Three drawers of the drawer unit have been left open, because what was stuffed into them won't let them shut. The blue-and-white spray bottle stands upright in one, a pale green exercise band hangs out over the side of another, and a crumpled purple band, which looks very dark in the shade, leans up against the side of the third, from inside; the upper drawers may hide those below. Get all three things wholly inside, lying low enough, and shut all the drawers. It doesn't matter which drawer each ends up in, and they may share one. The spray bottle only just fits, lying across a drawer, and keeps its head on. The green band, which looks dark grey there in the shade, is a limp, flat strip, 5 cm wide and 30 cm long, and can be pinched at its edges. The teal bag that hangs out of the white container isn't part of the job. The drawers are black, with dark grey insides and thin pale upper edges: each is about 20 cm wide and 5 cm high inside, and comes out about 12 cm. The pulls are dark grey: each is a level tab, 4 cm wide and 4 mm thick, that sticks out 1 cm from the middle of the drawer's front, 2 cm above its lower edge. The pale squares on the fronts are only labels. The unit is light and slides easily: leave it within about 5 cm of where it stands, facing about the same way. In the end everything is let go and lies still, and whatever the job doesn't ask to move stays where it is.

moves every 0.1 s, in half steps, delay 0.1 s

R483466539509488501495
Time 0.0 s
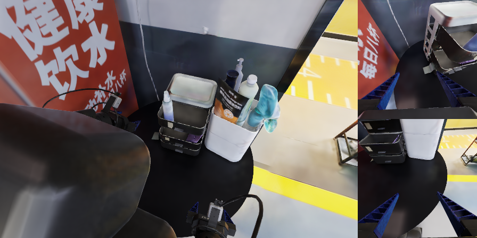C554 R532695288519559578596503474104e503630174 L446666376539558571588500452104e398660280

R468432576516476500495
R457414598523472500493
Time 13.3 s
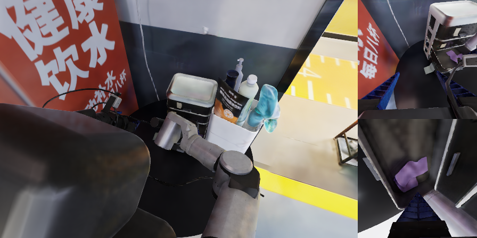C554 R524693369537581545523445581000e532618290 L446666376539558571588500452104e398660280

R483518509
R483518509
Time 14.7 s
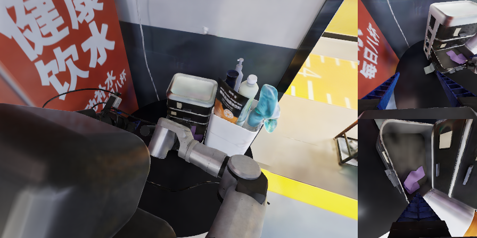C554 R511684362526577558540437566000e540621285 L446666376539558571588500452104e398660280

R443516443528508531500
R459534456523506528500
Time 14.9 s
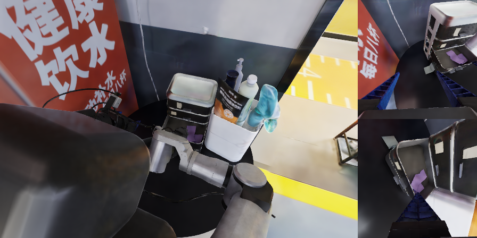C554 R504684356519573566550435557000e543625280 L446666376539558571588500452104e398660280

R483552482518506520500
R498560503512504514500
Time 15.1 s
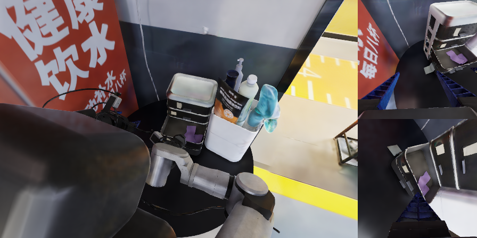C554 R502689355515569571556435551000e544629276 L446666376539558571588500452104e398660280

R514544534505504508500
R521522555e487508502
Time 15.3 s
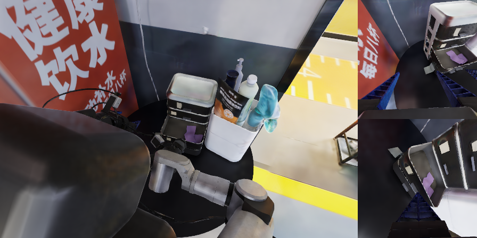C554 R503695357513568572559436550000e543632275 L446666376539558571588500452104e398660280

R524502573e483498513
R526500574
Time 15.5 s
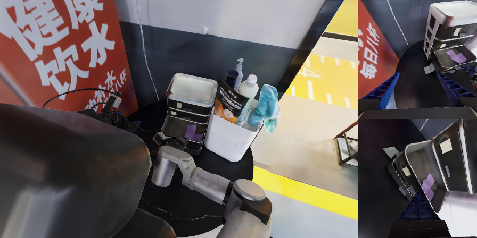C554 R505695364513568572559436550000e542632276 L446666376539558571588500452104e398660280

R526496577
R525496578
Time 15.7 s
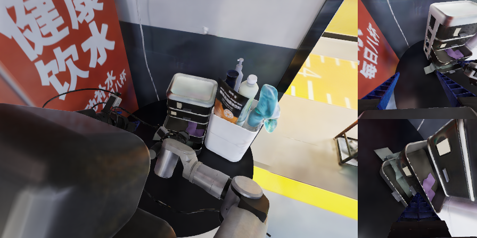C554 R507695371513568572559436549000e540630278 L446666376539558571588500452104e398660280

R522496572
R522496565
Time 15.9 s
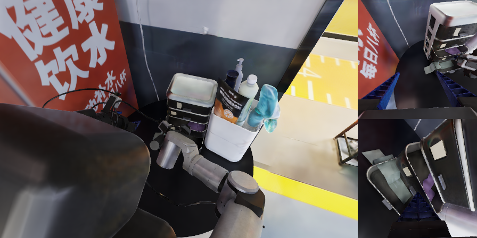C554 R509695379513568572559436549000e537629281 L446666376539558571588500452104e398660280

R518496551
R517496541
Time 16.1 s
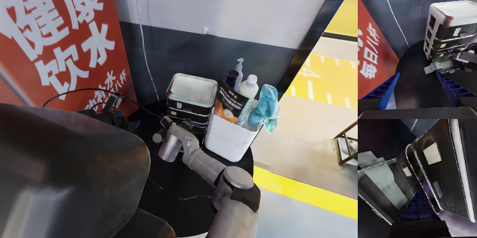C554 R510695384514568572559436549000e534628284 L446666376539558571588500452104e398660280

R510498522
R505496508
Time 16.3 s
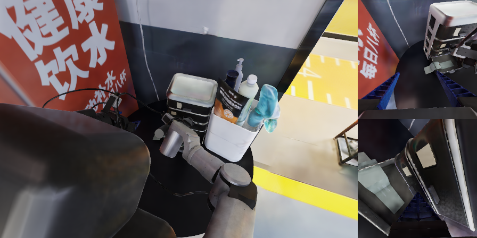C554 R511695387514568572559436549000e533627285 L446666376539558571588500452104e398660280

hold
hold
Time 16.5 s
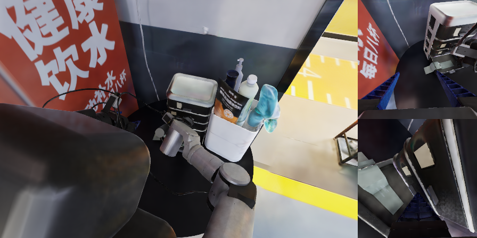C554 R511695387514568572559436549000e534627284 L446666376539558571588500452104e398660280

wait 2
R502492469502500504514 L520520502500518512495
R506486436502498508510 L541540506503536523495
R516490419501498510519 L549550508502544527491e443478559
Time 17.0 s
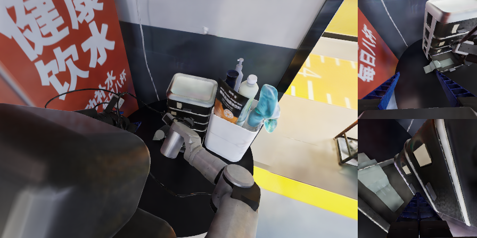C554 R513694381512567573561437548011e539627281 L450669377543561567580507441099e394659283

R519486423501498510511 L547552507502544527494e446472566
R534488425501498510521 L541552509503544530491
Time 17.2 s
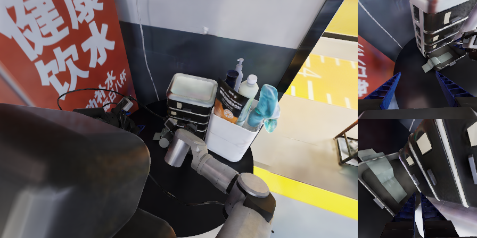C554 R515692373510568573563439548021e547628275 L455674377547565560569516429094e390657289

R543490428500498512516 L544554508501542529494
R554492430500500512525 L542554511502542527491
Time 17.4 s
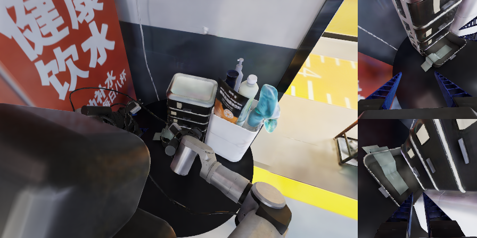C554 R520691366507568573565441548035e555626268 L460679378549569553555523419089e388654296

R556492431502500513517e563490414 L540556510502544527494
R558494430502498513525e557484409 L535558512501542529491
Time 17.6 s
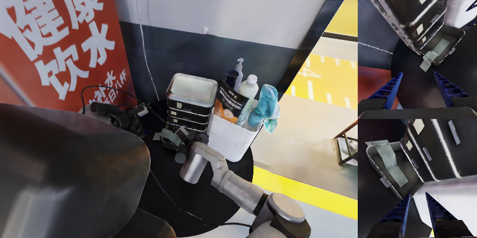C554 R526690359504567574567443548051e561625260 L464685379550573545538528412084e389652302

R558494430500498512517 L534558513501542529494
R560492431501500510526 L534558513502542527491
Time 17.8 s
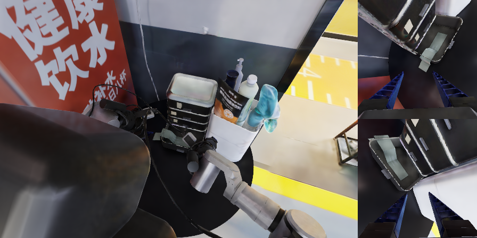C554 R532689352500567574569446549067e567622251 L468691380549578538521532408078e391649307

R558492430501500510518 L531558514502542527494
R559494428500498512526 L529560513501542529491
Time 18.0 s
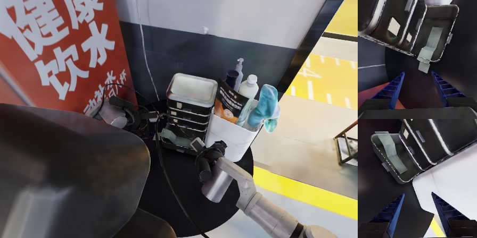C554 R538688345498567575571448548083e572617242 L471697381547582531503534406073e395646313

R560492431500498512517 L527562517501542529494
R536498459500500507509 L517538510501524517500
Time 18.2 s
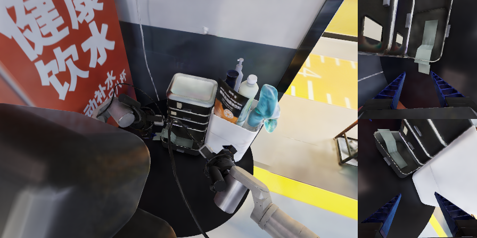C554 R544687338494566575572451549099e575612235 L474703383543587525484535408068e399643317

R511502486 L505512503500506504500e504484516
Le492490509
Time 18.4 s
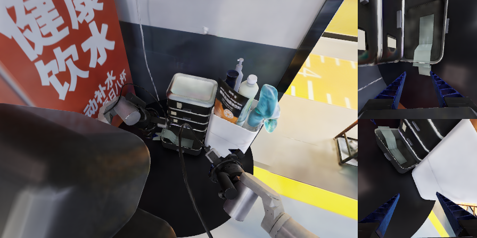C554 R546687336494566575573452549100e576610232 L475704383542588524481534408068e401641320

L496500502
hold
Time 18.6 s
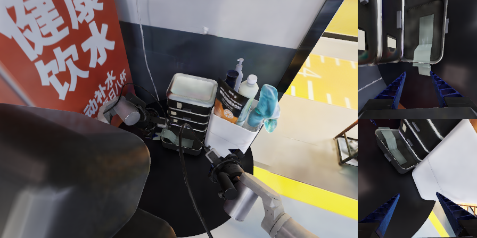C554 R546687336494566575573452548100e576610232 L475704383542588524481534408068e401641320

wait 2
L503520499
L508538498
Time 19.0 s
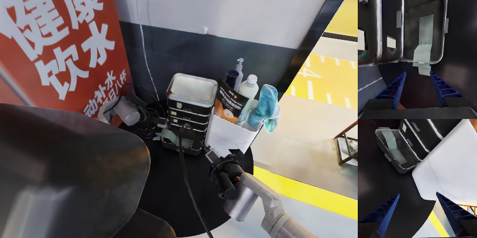C554 R546687336494566575573452548100e576610232 L475705384542587524481535408068e401641320

L511542493
L509534493e502490508
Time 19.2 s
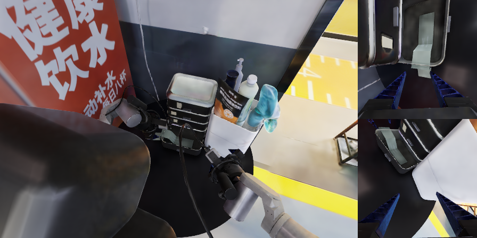C554 R546687336494566575573452548100e576610232 L476710383542588524481534408068e402641320

L510524495e498484515
L508516498
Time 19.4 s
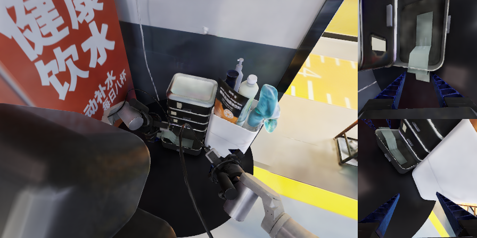C554 R546687336494566575573452548100e576610232 L477712382542588524481534408068e403641320

L507508497502500501475
L504502498500500500475
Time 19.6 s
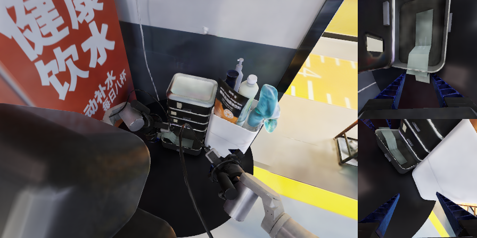C554 R546687336494566575573452548100e576610232 L478713382541588524481534408057e403640321

L503500499500500500486
L501500498500500500488
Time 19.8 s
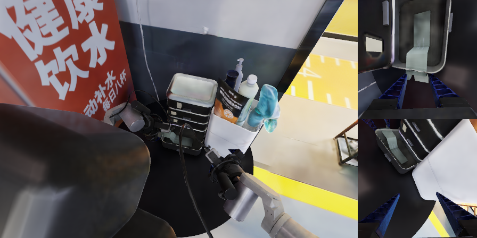C554 R546687336494566575573452548100e576610232 L478713382541588524481534408055e403640321

L501500498500500500488
L501500498500500500488
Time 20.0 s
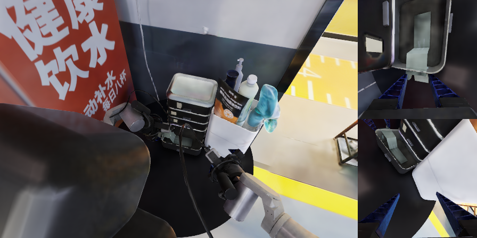C554 R546687336494566575573452548100e576610232 L478713382541588524482534408055e403640321

hold
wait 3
L497484501500500504490
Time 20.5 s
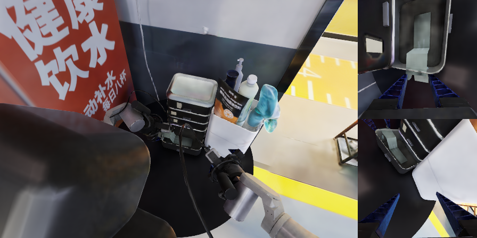C554 R546687336494566575573452548100e576610232 L478713382541588525481535408055e403640321

L493470503501502510490
L499446506504502512490
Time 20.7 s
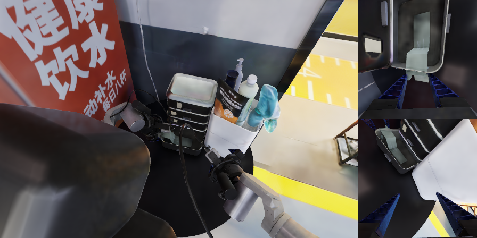C554 R546687336494566575573452548100e576610232 L477711382538589524480533408055e403639322

L500434504504500512490
L512436500506502513490e510466530
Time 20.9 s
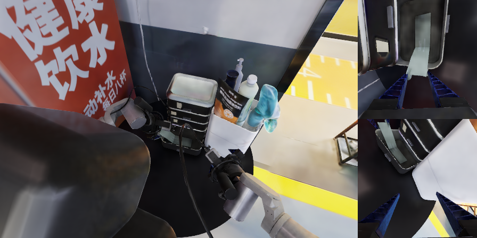C554 R546687336494566575573452548100e576610232 L477705382534591525479533408055e404637324

L516446500508504514490e521466527
L535470493510508518490
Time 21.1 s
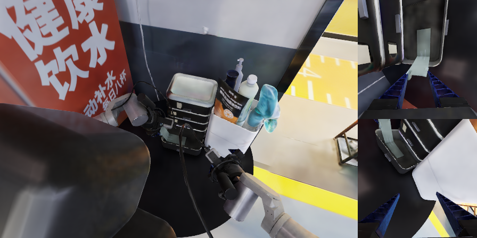C554 R546687336494566575573452548100e576610232 L478699382529592527476534409055e406634326

L550490490512510519490
L560506482512512519490
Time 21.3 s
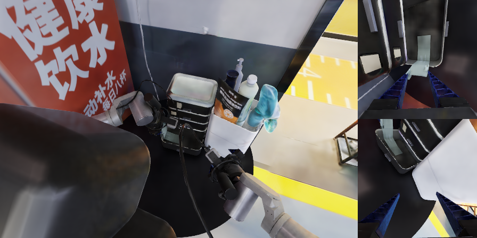C554 R546687336494566575573452548100e576610232 L483698381524592530470537412055e412632327

L551512489512510519490
L547518491514510520490
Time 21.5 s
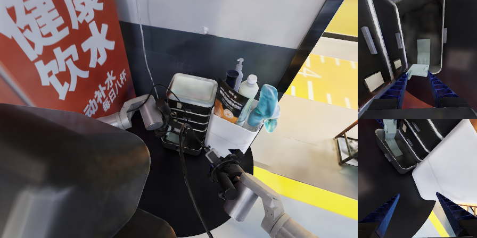C554 R546687336494566575573452548100e576610232 L489699379519592533464538415055e419631327

L544522496516512519490
L535528496513510517490
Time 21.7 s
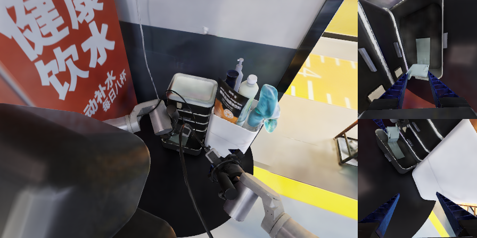C554 R546687336494566575573452548100e576610232 L494701379514591538458541419055e426631325

L527532498512508514490
L519534500511506513490
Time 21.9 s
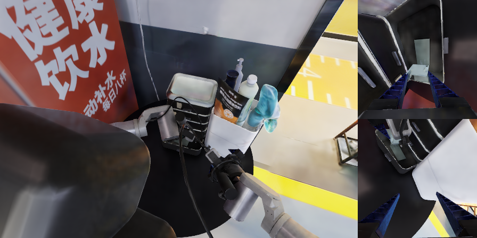C554 R546687336494566575573452548100e576610232 L497704379511590542454542422054e432630323

L514536499507506511490
L506520501504502505514
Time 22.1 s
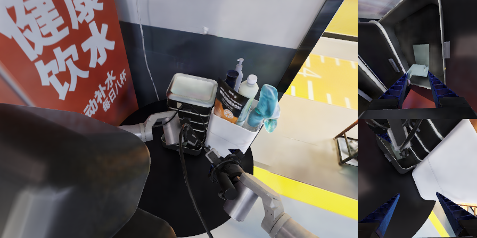C554 R546687336494566575573452548100e576610232 L499708378509589544450542424054e436630321

L496508502501500503511
L497500501500500500508
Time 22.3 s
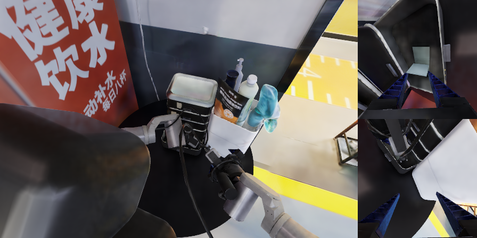C554 R546687336494566575573452548100e576610232 L499709378508589545450542425064e438630320

L499500502
hold
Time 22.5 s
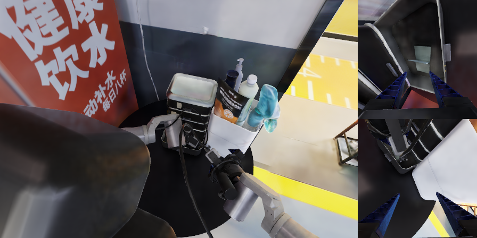C554 R546687336494566575573452548100e576610232 L499708378508589545450543425064e437630320

hold
hold
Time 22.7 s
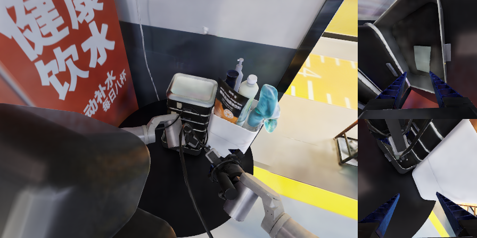C554 R546687336494566575573452548100e576610232 L499709378508589545450542425064e437630320

hold
hold
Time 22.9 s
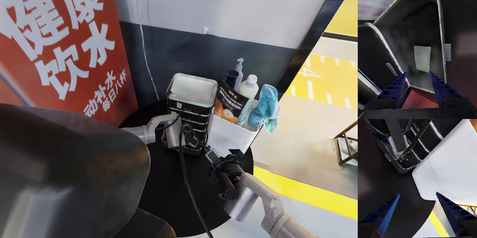C554 R546687336494566575573452548100e576610232 L499709378508589545450542425064e436631321

hold
L496468484502490489500
L492436467503482479500
L497446447505480468478
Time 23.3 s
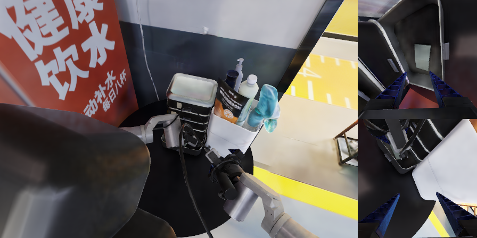C554 R546687336494566575573452548100e576610232 L497703376510588547459547422064e431632322

L501472433506476464478
L495496420505474461462
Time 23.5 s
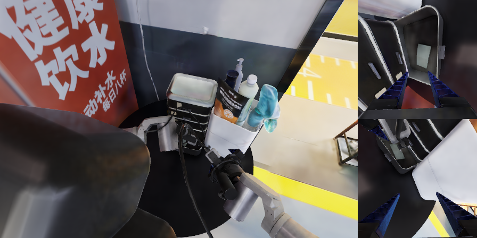C554 R546687336494566575573452548100e576610232 L497699370517585550473553420045e424637321

L494500417506474459473
L493520426504474463474e450548458
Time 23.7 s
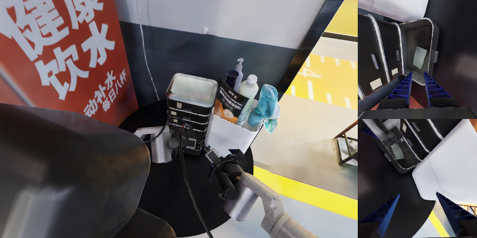C554 R546687336494566575573452548100e576610232 L496699362524580555490558419020e418642317

L497530440504474463486e461542456
L498550473505476468489
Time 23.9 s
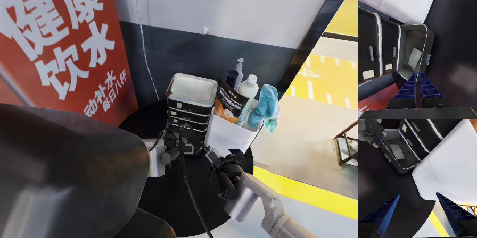C554 R546687336494566575573452548100e576610232 L496701357529575559507560421003e414647312

L500568493503478472500
L504554528500486484500
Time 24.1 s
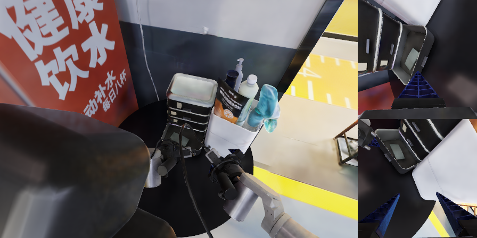C554 R546687336494566575573452548100e576610232 L497707356533570563521560423000e412650309

L511532551500494493500
L519506577
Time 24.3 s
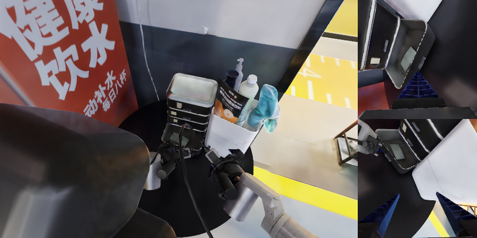C554 R546687336494566575573452548100e576610232 L498711361533570564524559423000e413650308

L520500580
L519496584e537464539
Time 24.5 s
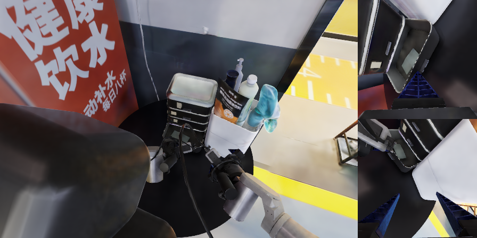C554 R546687336494566575573452548100e576610232 L500712368534570564524559423000e416648311

L519496584e543462537
L519496577
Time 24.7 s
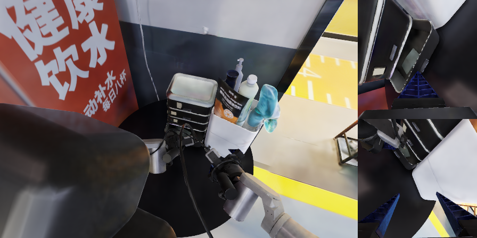C554 R546687336494566575573452548100e576610232 L502712377534569564524559423000e420645314

L515498568
L512498554
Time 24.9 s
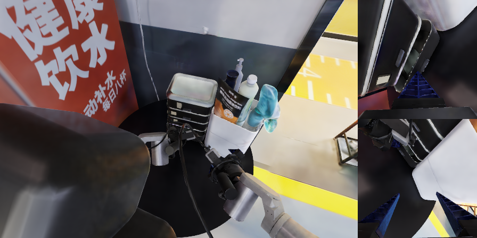C554 R546687336494566575573452548100e576610232 L504712383534569564524559423000e424642316

L510496546
L506498525
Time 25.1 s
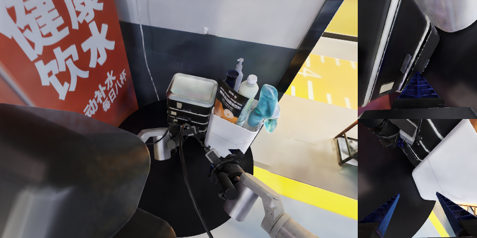C554 R546687336494566575573452548100e576610232 L505712388533569564524559423000e427640317

L501498510
hold
